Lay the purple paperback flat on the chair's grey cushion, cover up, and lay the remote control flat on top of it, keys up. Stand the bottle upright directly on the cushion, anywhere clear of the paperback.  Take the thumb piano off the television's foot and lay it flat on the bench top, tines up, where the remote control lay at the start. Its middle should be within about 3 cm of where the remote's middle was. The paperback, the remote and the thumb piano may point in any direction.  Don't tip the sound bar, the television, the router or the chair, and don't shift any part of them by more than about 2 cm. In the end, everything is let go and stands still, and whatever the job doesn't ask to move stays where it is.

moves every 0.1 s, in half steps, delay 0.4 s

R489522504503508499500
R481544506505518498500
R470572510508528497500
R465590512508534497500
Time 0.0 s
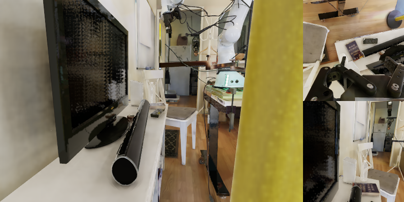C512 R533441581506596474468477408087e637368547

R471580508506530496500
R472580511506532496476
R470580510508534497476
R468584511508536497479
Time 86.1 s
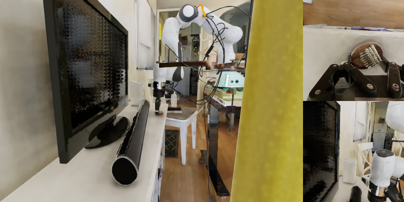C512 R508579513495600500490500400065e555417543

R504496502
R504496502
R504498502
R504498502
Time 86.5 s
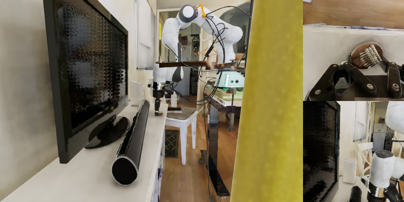C512 R507579513495600500491500400065e555417543

R504498502
R504498502
R504498502501502498522
R505498503501500498522
R505498503501500498522
R505498503501500498515
R503498504503500499506
R503498504
R501498503
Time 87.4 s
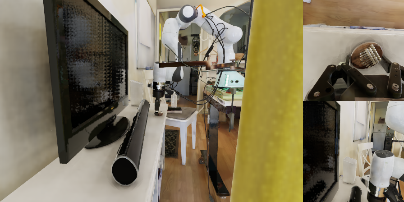C512 R508579513495600500490499401081e555417544

hold
hold
hold
hold
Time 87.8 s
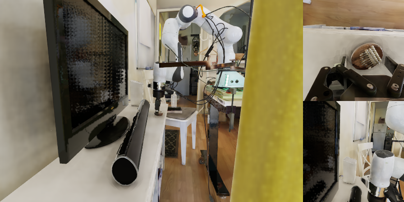C512 R508579513495600500490499401087e555417544

hold
R500484500
R500470500
R502448501
R506428501
R513406502
R520390505
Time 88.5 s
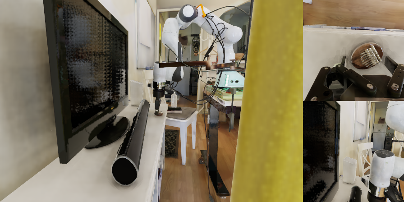C512 R508578513495600501490500400087e556415544

R525382508
R531378509
R531388509
R530400508
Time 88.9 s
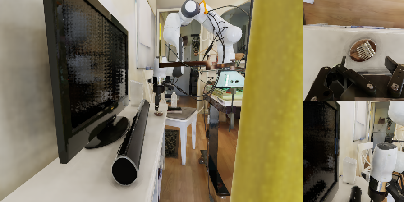C512 R508567512495600502490501401087e561407545

R522434509
R513462509
R505484507
R498496504
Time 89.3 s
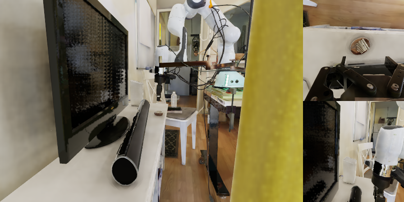C512 R511551512495600502490501401087e569396548

R495498502
R491498500
R491498500
R492500498
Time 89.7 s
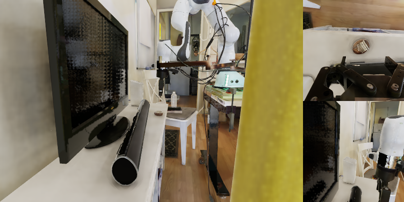C512 R514546513495600503490502401087e574390549

R493500496
R494502495
R494502495
R494502495
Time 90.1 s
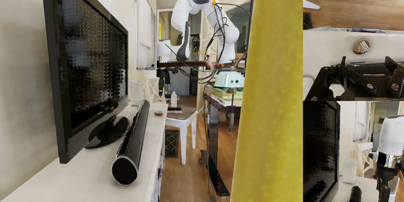C512 R514546513496600502490501401087e574390549

R496502496
R495502497
R496504498
R496504498
R498504499
R498504499
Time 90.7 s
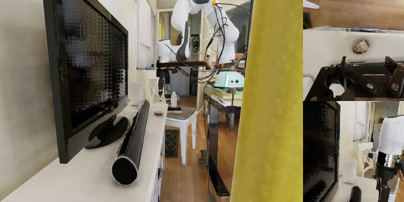C512 R513546513495600501490501400087e574390550

hold
hold
hold
hold
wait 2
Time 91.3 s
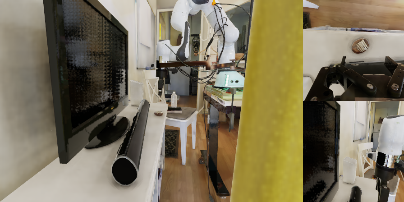C512 R513546513495600501490500401087e574391550

hold
hold
hold
hold
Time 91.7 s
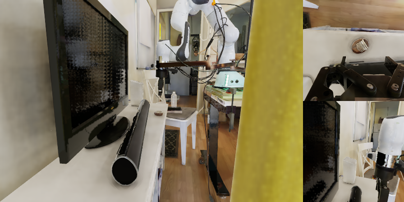C512 R513546512495600501490500401087e574391550

hold
hold
hold
hold
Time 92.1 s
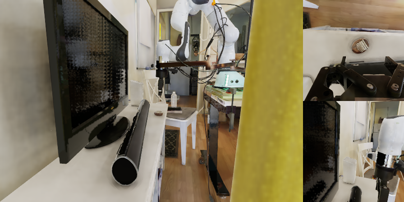C512 R513546513495600501490500401087e574391550

hold
hold
hold
hold
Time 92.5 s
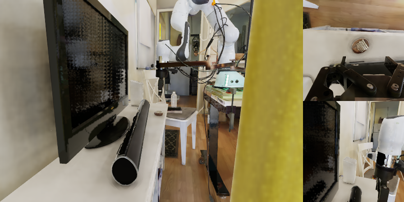C512 R513546513495600501490500401087e574391550

done
